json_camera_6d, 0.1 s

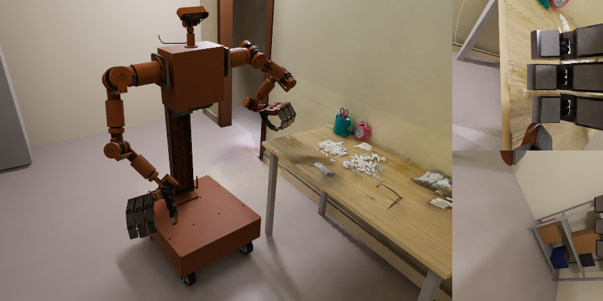R -258 313 1470, 46 89 4, 71 -39 59, 114, tips -129 -30 147, -226 -162 111, -205 -196 107, -176 -221 95. L 343 -127 2209, 21 90 37, 95 -11 -28, 4, tips -136 70 118, -105 76 109, -79 99 109, -57 123 98. Base. Camera 987, 0 -88 -47
{"right": {"position": [-0.258, 0.313, 1.470], "rotation": [-0.539, 0.246, 0.806, 0.705, -0.391, 0.591], "gripper": 0.114, "thumb": [-0.129, -0.030, 0.147], "index": [-0.226, -0.162, 0.111], "middle": [-0.205, -0.196, 0.107], "ring": [-0.176, -0.221, 0.095]}, "left": {"position": [0.343, -0.127, 2.209], "rotation": [0.216, -0.413, 0.885, 0.953, -0.110, -0.284], "gripper": 0.004, "thumb": [-0.136, 0.070, 0.118], "index": [-0.105, 0.076, 0.109], "middle": [-0.079, 0.099, 0.109], "ring": [-0.057, 0.123, 0.098]}, "base": [0.000, 0.000, 0.000]}

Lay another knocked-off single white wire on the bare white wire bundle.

{"right": {"position": [-0.258, 0.313, 1.470], "rotation": [-0.539, 0.246, 0.805, 0.705, -0.391, 0.592], "gripper": 0.114, "thumb": [-0.129, -0.030, 0.147], "index": [-0.225, -0.162, 0.112], "middle": [-0.205, -0.196, 0.107], "ring": [-0.176, -0.221, 0.095]}, "left": {"position": [0.347, -0.128, 2.205], "rotation": [0.214, -0.411, 0.886, 0.951, -0.118, -0.284], "gripper": 0.004, "thumb": [-0.136, 0.070, 0.118], "index": [-0.105, 0.076, 0.108], "middle": [-0.079, 0.099, 0.109], "ring": [-0.057, 0.123, 0.098]}, "base": [0.000, 0.000, 0.000]}
